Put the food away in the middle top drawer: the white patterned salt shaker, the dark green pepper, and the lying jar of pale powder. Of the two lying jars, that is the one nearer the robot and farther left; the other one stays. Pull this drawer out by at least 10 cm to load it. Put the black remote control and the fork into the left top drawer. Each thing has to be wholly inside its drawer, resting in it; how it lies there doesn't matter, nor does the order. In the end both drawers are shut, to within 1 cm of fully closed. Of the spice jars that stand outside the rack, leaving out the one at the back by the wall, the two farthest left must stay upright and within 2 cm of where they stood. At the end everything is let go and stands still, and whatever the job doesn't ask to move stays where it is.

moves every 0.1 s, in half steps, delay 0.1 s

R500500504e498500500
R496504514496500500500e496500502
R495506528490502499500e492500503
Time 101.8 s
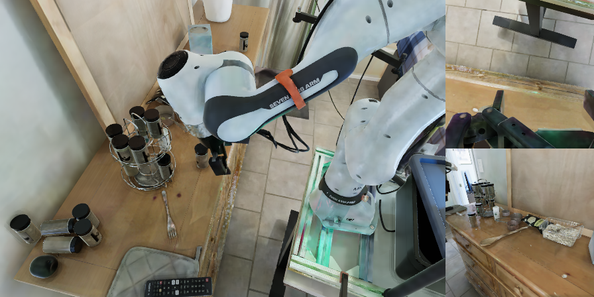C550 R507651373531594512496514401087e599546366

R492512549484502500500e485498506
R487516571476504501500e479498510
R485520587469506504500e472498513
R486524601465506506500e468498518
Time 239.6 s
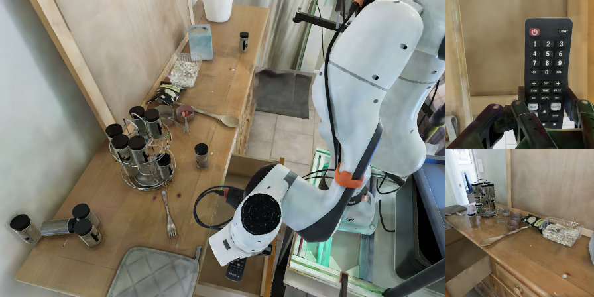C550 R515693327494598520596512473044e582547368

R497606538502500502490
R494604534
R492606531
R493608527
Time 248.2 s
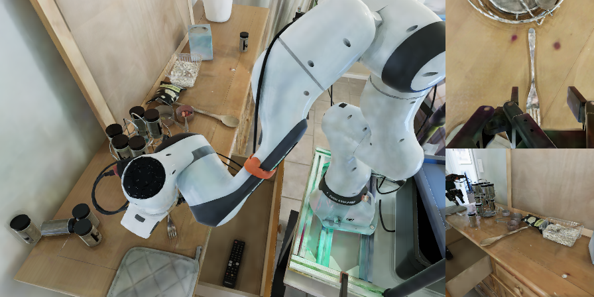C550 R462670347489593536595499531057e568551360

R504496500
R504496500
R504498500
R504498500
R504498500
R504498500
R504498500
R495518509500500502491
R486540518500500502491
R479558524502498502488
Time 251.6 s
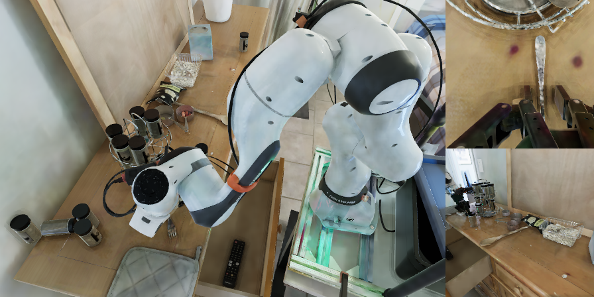C550 R459691357489593536595500531031e557557355

hold
R500500498502500500469
R500500498502500500469
R502500498500500500472
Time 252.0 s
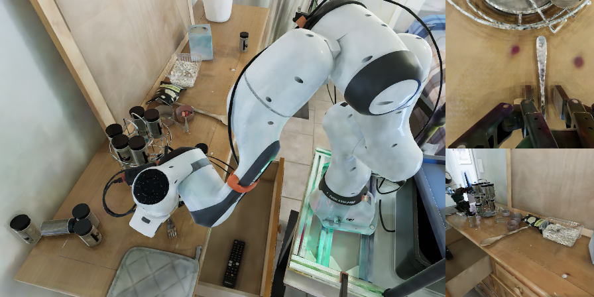C550 R459690357488593536595500532018e557557355

R502500498500502500482
R502500500500502500492
hold
hold
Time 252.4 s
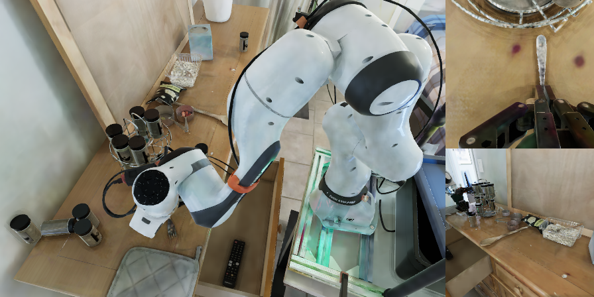C550 R459690357488592536595500532004e557557355

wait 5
R505492493
R508482487
R514466469
R518450454
R525434443
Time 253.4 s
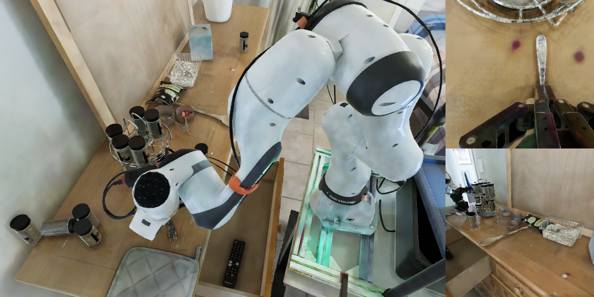C550 R460689353488592537595500531004e559556355

R528424439
R542414451
R557406465
R576396485
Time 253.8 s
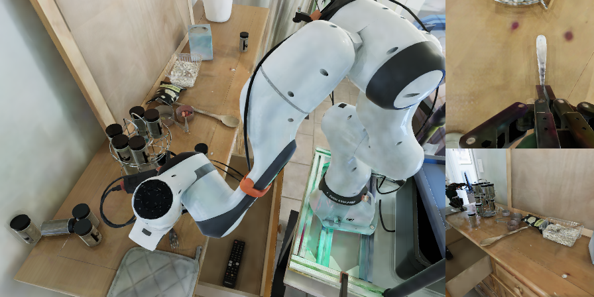C550 R465679345488592537595500531004e566553358

R595388501
R580412508
R557438509
R535464508
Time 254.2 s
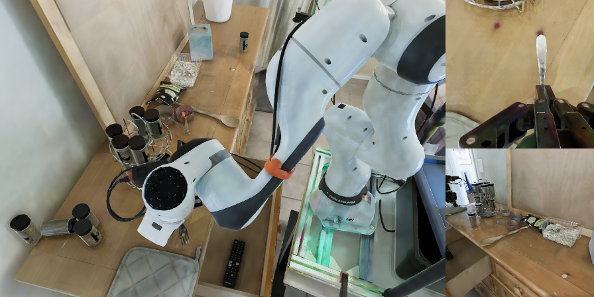C550 R474668345489593536595500531004e574549364

R519482506
R512488503
R506490501
R502488500
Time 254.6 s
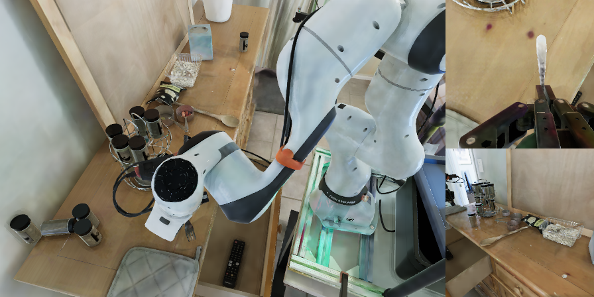C550 R476668345489593536595500531004e577548366

R500490502
R500494504
R498498504
hold
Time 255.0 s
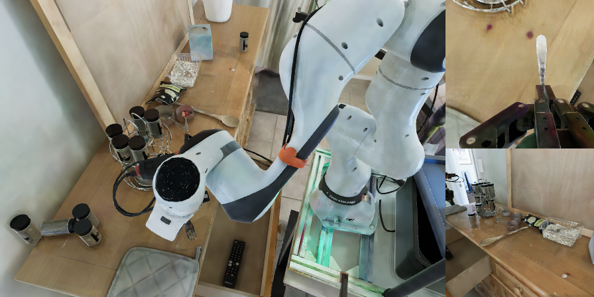C550 R476666345488592536595500531004e578548367

hold
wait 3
R503504494500502500496e500500498
R516508484498508502496e504500498
R534516468495518505496e508498499
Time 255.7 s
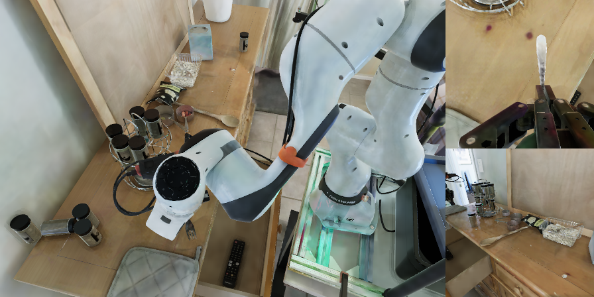C550 R476667345488592536595500530004e578548367

R558526451491528507496e516498500
R580532435489536511496e522496503
R597536427486544512496e530494506
R610538425484550514496e535494508
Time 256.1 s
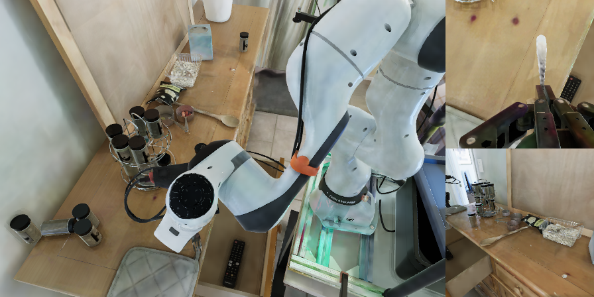C550 R485671338489592537599505516004e580548366

R615538429482554514496e537494509
R612536437482554514496e539494511
R605532448484552514496e537494511
R591528461486546512496e535496512
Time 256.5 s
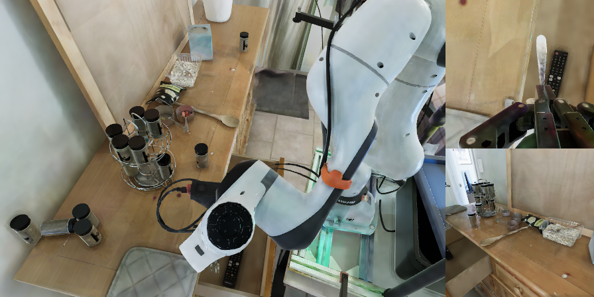C550 R502676329491593536599513491004e584547366

R574522471487540510496e529496512
R553516478487530507496e523498511
R530510485490518503496e515498508
R514504488490512501496
